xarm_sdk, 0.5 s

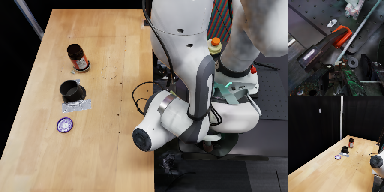R 157 182 -1, -52 -50 -69, -69 73 0, 30. Camera 320 480 745, 3 -46 -89, -100 -7 0
arm.set_servo_cartesian([157.5, 182.4, -0.6, -179.8, -46.2, -136.7])
arm.set_gripper_position(285)

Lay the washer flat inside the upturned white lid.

arm.set_servo_cartesian([161.9, 184.1, 9.4, -179.6, -46.2, -136.6])
arm.set_gripper_position(0)
